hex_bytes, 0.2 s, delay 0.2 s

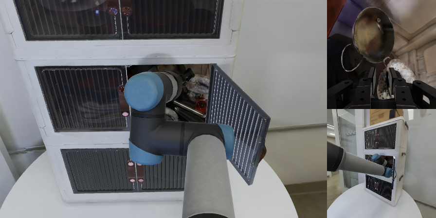R 42 601 763, 30 55 78, 80 -60 11, 20. Camera 947, 0 67 74, 100 1 0

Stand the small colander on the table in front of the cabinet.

7E97F87FE800800800C30
